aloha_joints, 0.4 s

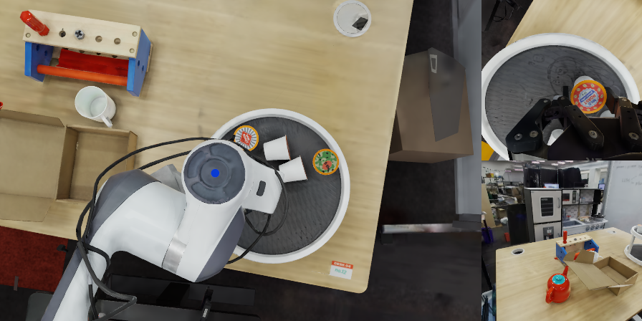R joints -16 -1 -3 -126 0 126 36, 506 -169 211, 1 0 -100, 83 56 0, 56. Camera 485 -200 1039, 7 1 -100, 11 -99 -1
[-0.272, -0.013, -0.050, -2.195, -0.001, 2.208, 0.633, 0.63]

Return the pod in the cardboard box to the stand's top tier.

[-0.272, -0.032, -0.049, -2.167, -0.007, 2.152, 0.637, 0.84]
